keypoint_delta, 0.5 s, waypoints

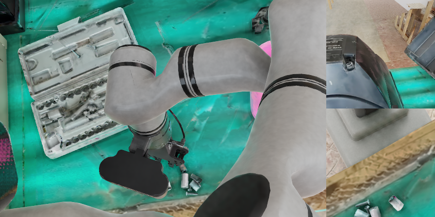R -104 839 261, 0 100 0, -93 0 36, 18. L -475 482 507, 4 57 82, 100 0 -6, 62. Camera 850, -12 91 39, 99 13 0

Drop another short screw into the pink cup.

R500500500489500504510500496
